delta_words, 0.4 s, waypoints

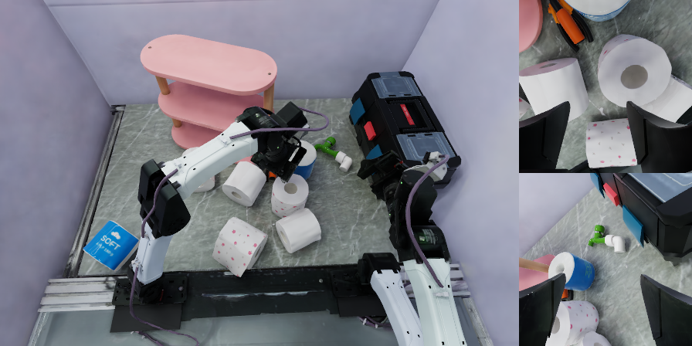R 320 633 407, 20 31 93, 79 51 -33, 87. L 49 688 439, 23 92 31, 81 0 -59, 67. Camera 860, 0 85 53, 100 -1 0

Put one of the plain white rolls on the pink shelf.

R left 1 tipaway 0 L right 20 down 14 away 8 tipnear 1 cw 5 tipleft 2 close 1
